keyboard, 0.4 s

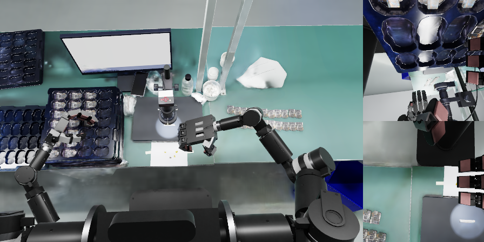R 106 1244 317, -27 54 -80, -47 65 60, 74, tips -31 89 163, -12 167 191, -17 191 168, -15 210 139. L -434 1210 385, 87 -41 28, -17 -77 -61, 86, tips -26 -96 161, 0 -184 190, -5 -210 167, -4 -227 136. Camera 1466, 1 94 34, 100 -1 0

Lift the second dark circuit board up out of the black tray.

L> d7 r2 w2 x1
